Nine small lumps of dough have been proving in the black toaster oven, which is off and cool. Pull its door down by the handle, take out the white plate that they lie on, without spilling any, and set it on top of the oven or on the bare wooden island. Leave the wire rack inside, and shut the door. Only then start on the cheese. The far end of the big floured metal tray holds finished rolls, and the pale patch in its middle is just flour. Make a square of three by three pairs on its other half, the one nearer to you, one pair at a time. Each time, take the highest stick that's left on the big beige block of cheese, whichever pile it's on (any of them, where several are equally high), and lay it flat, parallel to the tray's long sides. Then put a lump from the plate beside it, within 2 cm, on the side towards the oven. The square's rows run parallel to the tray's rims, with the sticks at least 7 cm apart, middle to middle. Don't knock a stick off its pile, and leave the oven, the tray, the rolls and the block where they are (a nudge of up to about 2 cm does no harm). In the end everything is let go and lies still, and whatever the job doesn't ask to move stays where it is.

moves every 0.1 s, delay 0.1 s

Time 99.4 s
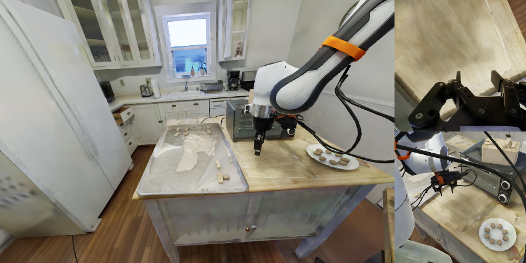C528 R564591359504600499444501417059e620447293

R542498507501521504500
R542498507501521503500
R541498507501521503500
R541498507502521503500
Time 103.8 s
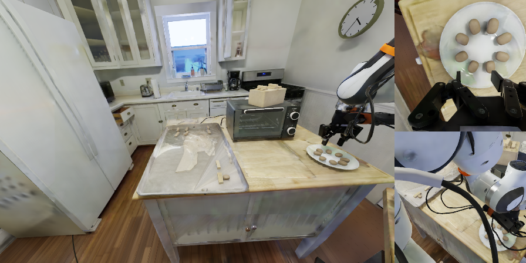C528 R653595369500600500402500519059e641444290

R498498498
R498498498
R498498498
R498498498
R498498498
R498498498
R498498498
R499501499500504500471
R499505499500508500471
R499508500500512500474
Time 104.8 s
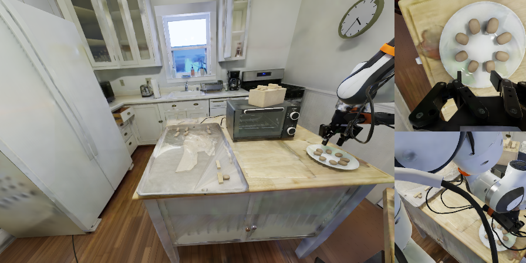C528 R653594369500600500402500521047e641444290

R499511501500515500483
R500516501500512500492
R500519501500508500500
R500521501499504499500
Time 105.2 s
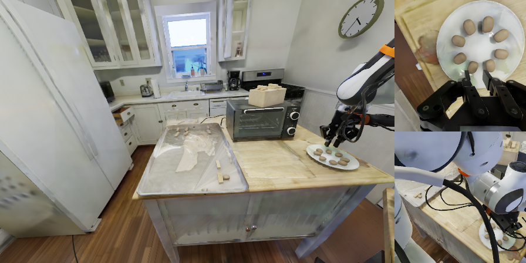C528 R653596369499600501405499531030e641445292

R500520501499503499500
R499519502
R499518503
R498517503
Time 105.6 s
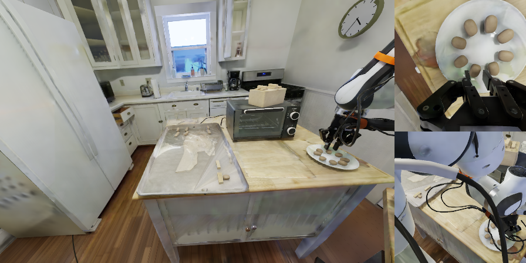C528 R653600368500600501405500532029e640446295

R498516503
R498513504
R499510504
R499508504
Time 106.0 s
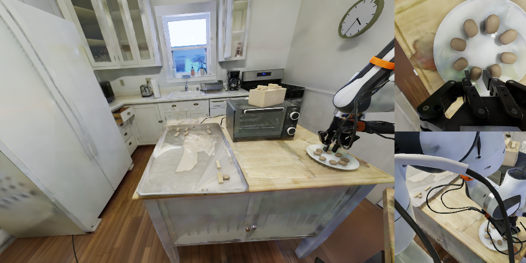C528 R653602368500600500405500532029e640447297

R499506504
R499506505
R499506505
R499506504
R499505504
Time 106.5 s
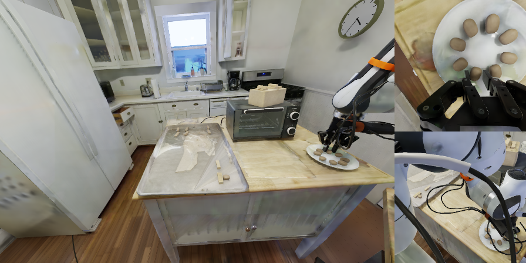C528 R653603368500600500405500533029e640447298

R500503502
R500501502
hold
hold
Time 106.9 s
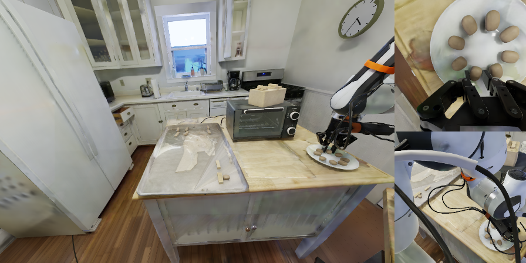C528 R653604369500600500406500533029e640448300

hold
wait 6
R500499499500500500470
R500499499500500500470
R500499499500500500473
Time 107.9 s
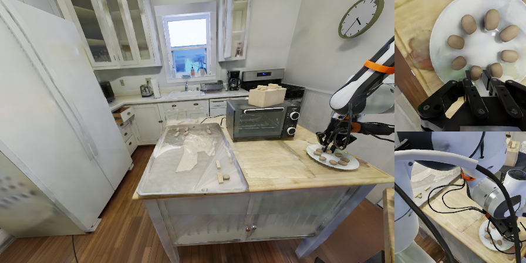C528 R653604369500600500406500533017e640448300

R500499498500500500482
R500499498500500500484
R500499498500500500484
R500499498500500500484
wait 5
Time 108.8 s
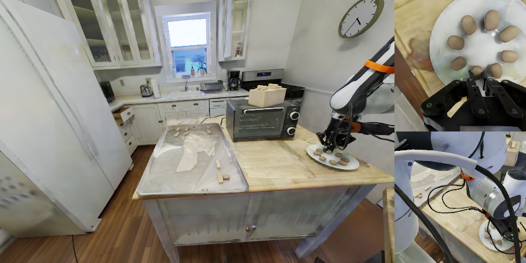C528 R652604369500600500406500533016e640448299

hold
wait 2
R501486501
R501472501
R495461499500498500490
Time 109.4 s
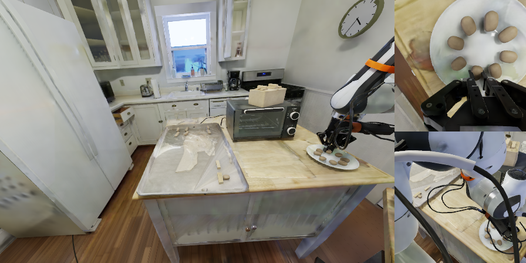C528 R652602369500600500406500534016e640447296

R491454498499496500490
R478462495499490500490
R469472492499485499490
R461485491499481499490
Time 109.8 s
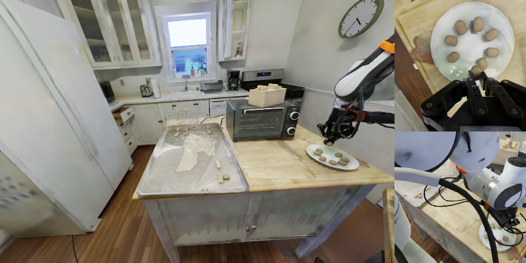C528 R647590370499600501404499528016e639443288

R457494490499479499490
R457498491499477499490
R458500492499477498490
R459499494499476498490
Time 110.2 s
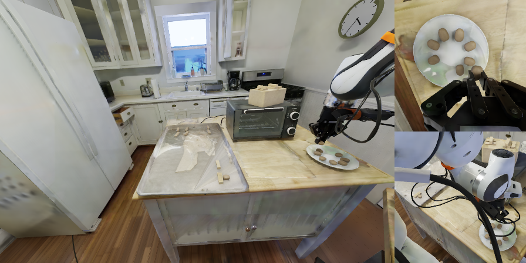C528 R632589367499600500400499509016e637442283

R459499495500476498490
R459498496500476499490
R460498496500476499490
R460498496500476499490
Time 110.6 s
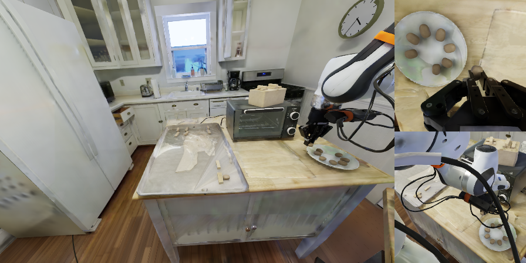C528 R618589365499600500401499487016e635442283

R459498497500477499490
R457498498500477499490
R456498500500477499490
R456498501500476499490
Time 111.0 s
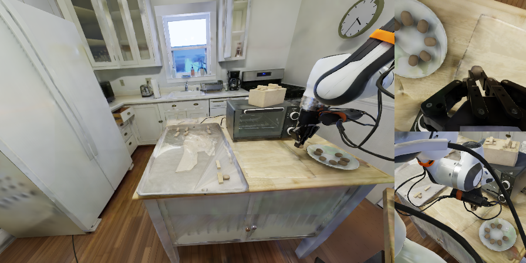C528 R607588363499600501405499469016e632442282

R456500502499476499490
R456501502499476498490
R455503503498476498490
R454505503498476498490
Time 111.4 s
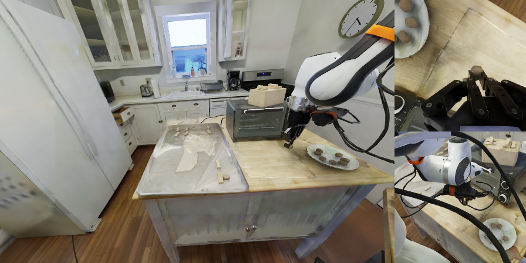C528 R591587361499600502415500447016e629442282

R454506504498476498490
R454506504499476498490
R454506504499477498490
R453506504499477498490
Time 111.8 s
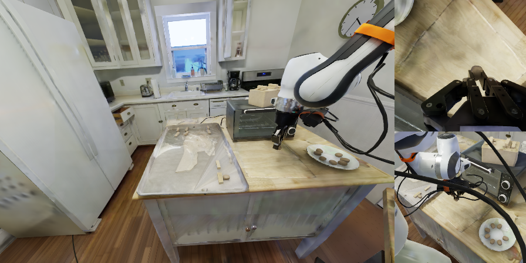C528 R577586359499600502428500430016e626443284

R453506504498476498490
R452507504498476498490
R452507505498476498490
R451508505499476498490
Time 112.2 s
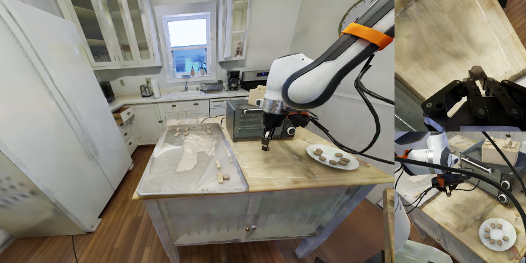C528 R565586358499600501442501418016e622445287

R451508504499476498490
R451508504499476498490
R450508504498477498490
R450508505498477499490
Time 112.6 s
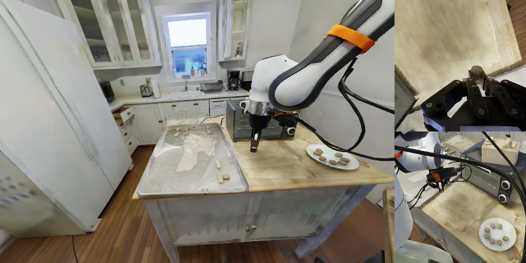C528 R550586356499600502464501407016e617447291

R450509505499477499490
R450509505499476499490
R450510504499476498490
R450514504499478498490
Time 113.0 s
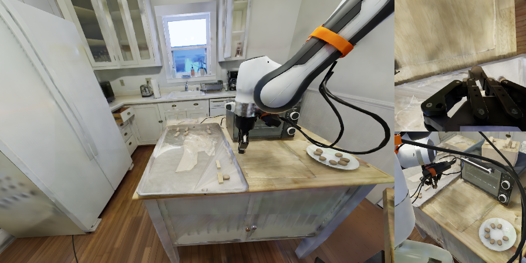C528 R536586355499600501485501401016e612451295

R450518505499479498490
R459528506499485499490
R468534507498490499490
R477536508498494499490
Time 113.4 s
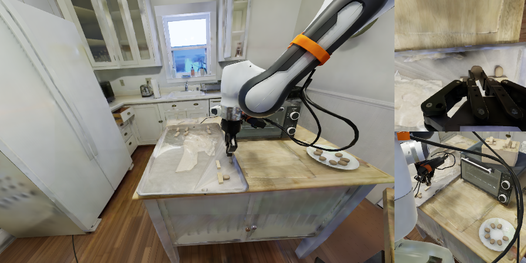C528 R524590353499600501499501400016e606455300

R484528509499496499490
R488525510
R491522510
R492521510
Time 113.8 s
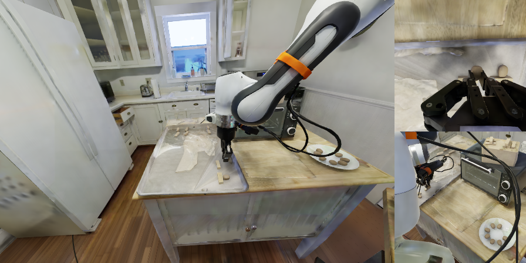C528 R522596353500600499502499400016e603460304

R493520510
R494520509
R494520509
R494519509
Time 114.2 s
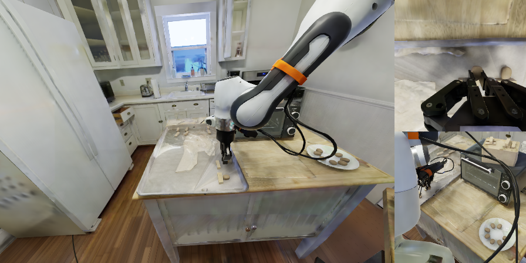C528 R522599353500600499503499400015e601461306

R494519509
R494516509
R494513509
R494511509
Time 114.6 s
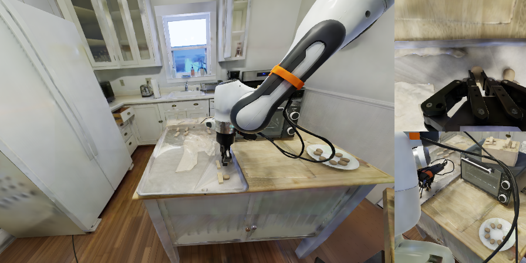C528 R522602353500600499503499400015e600463307

R494509509
R495508507
R497507504
R498504502
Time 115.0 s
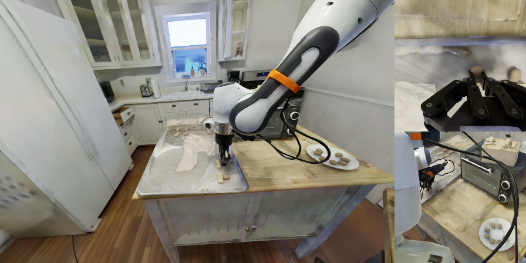C528 R521603355500600500503500400015e600464308

hold
hold
R501497500
R501498499
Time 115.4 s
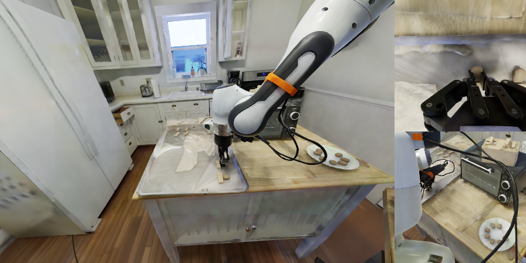C528 R520605356500600500503500400015e599465309

R502498499
R502498499
R502498499
R502498499
R502498499
R502498499
R502498499500500500540
R502498499500500500540
R502499499500500500540
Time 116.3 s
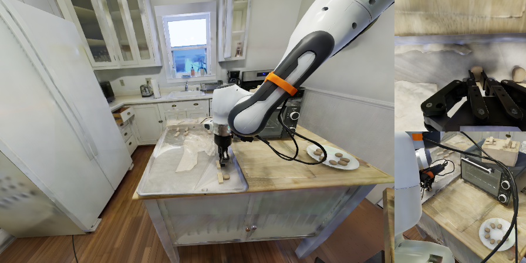C528 R520604356500600500503500400020e599465309

R502499498500500500540
R502500498500500500532
R502500498500500500523
R501500499500500500514
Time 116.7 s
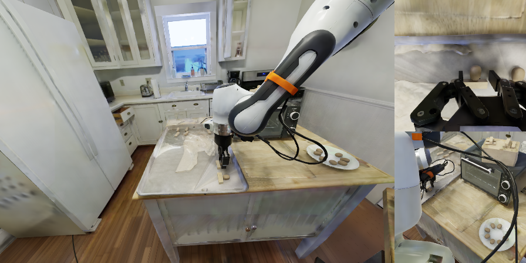C528 R520604356500600500503500400060e599465308

R501500500500500500505
hold
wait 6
R500479501
R502457502
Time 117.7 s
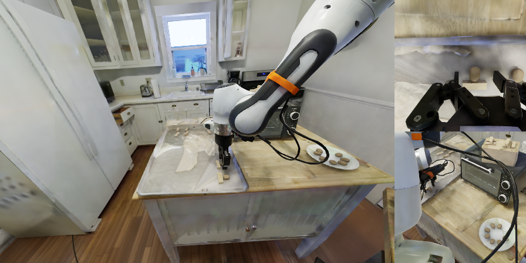C528 R520604356500600501503501400066e600463307

R508439508499499500500
R516429510498497499500
R525430516497495500500
R532436521497494500500
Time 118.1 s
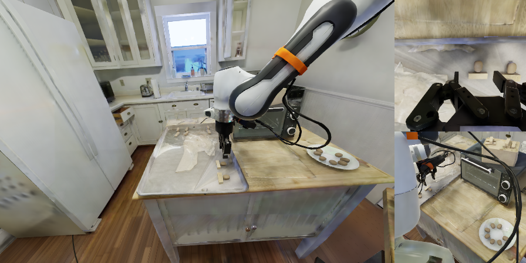C528 R522588360500600503503503400066e605458304

R536444524497494500500
R538449525496494500500
R537451524496493500500
R534451524495493501500
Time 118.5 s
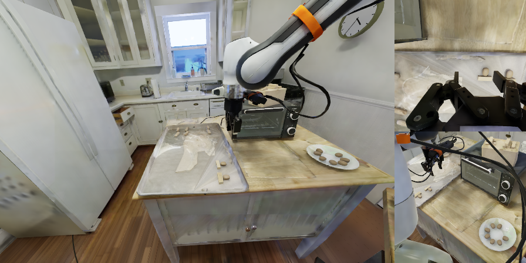C528 R535569372501600504508504400066e614451297

R532449526496493501500
R529448527496493502500
R529448529496493502500
R529448530496492502500
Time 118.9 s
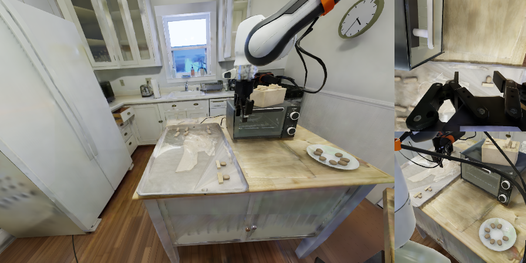C528 R547554381502600504513504401066e620448294

R529449531495492502500
R528449532495492502500
R529452533495493503500
R530455535496493503500
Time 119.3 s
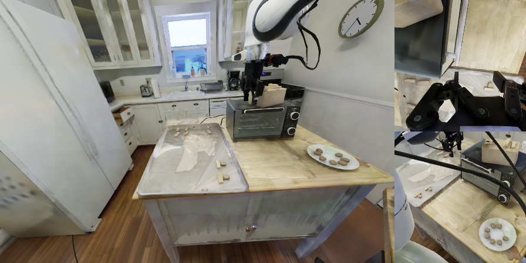C528 R559539392503600504518503402066e623446292

R528463533496493503500
R526470531496493503500
R522476528495493503500
R521482528495493504500
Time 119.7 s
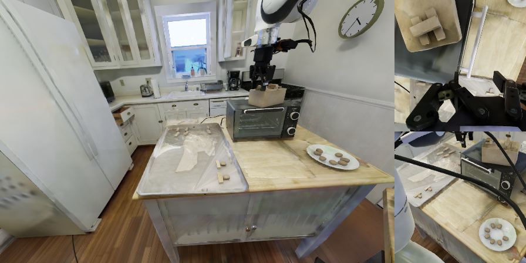C528 R570529401504600504521504402066e625446293

R520486530495493504500
R521490532495494504500
R522493533495494504500
R523495534495494504500
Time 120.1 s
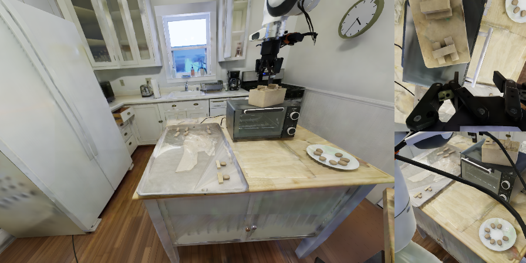C528 R581523410504600504525503403066e627448297

R523497534496493504500
R524499535496493504500
R525501535496493504500
R524502533496494504500
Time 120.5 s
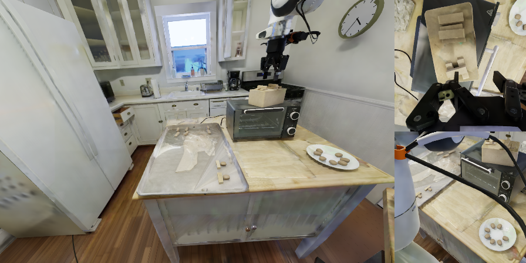C528 R592521418503600503528502404066e629450302

R515503526496494504500
R511503523496495504500
R507503520496496504500
R506503518497496504500
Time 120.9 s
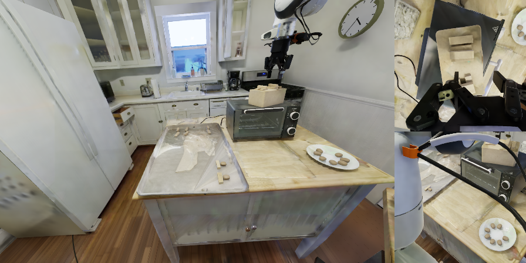C528 R599521425503600503530502404066e630452307

R505503517497496503500
R504504515497496503500
R502504513497496503500
R502504512497497503500
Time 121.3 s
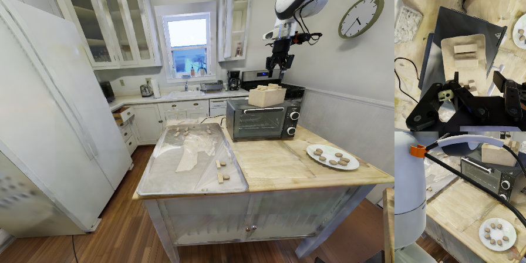C528 R602521428503600503530502405066e630454310

R502504511497497503500
R503504511497497503500
R502504511497496503500
R500504509497496503500
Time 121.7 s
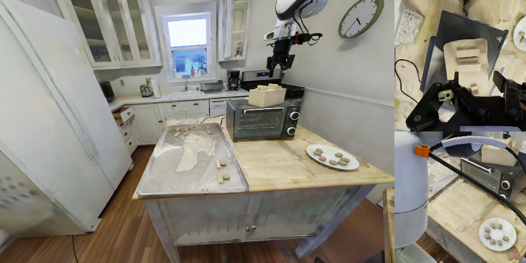C528 R605521430503600503530502405066e631455311

R497504507497496503500
R495504505497497503500
R495504504497497503500
R495504504497497503500
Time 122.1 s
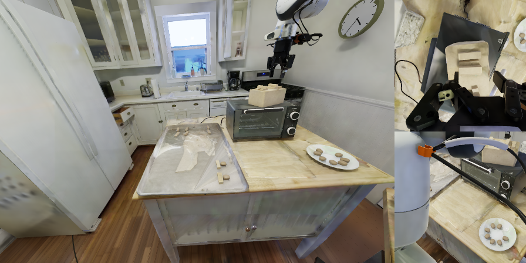C528 R605521431503600502530501405066e631456313

R495504504497497503500
R494504504498497503500
R494503503499498503500
R496501501
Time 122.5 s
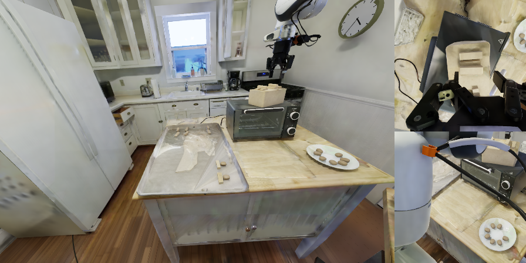C528 R605522432502600501532500405066e631457314

R497499500
R499498499
R500498498
hold
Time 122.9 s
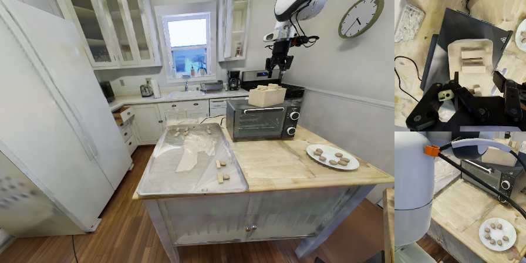C528 R604522432500600500533500406066e631458315

R500500498
R500500498
R500501498
R501501498
R501501498
R501501498
R501508498
R501514498
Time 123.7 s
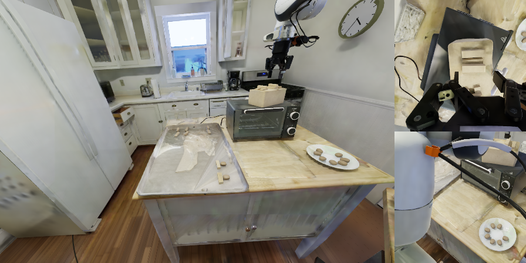C528 R604522432500600500533500406066e631458315

R501517499
R500517501
R500515501
R500512502
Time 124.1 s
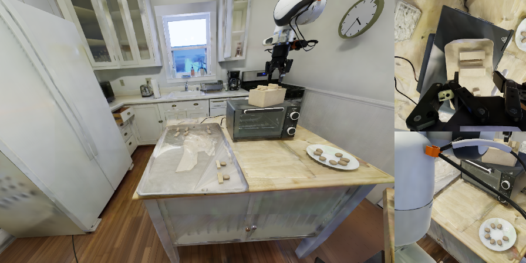C528 R604527431500600499533499406066e631458315

R500511502
R500510502
R500509502
R500507502
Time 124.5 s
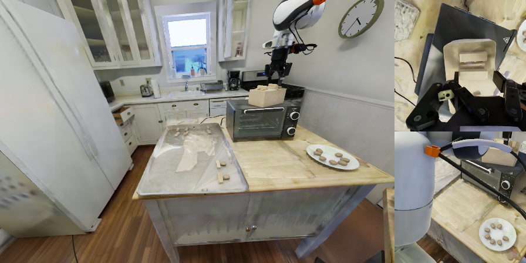C528 R604531431500600499533499406066e631458315

R500504502
R500501502
R500500503
R500499503
